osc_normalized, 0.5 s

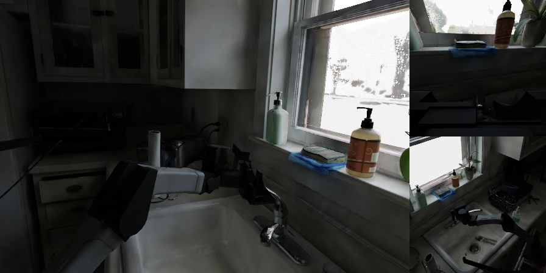R 686 40 159, 84 -54 -12, -54 -84 1, 74. Camera 80 -370 503, 63 74 -23, 77 -64 3

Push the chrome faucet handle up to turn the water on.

[-0.019, -0.023, -0.005, -0.004, 0.004, 0.002, 1.00]
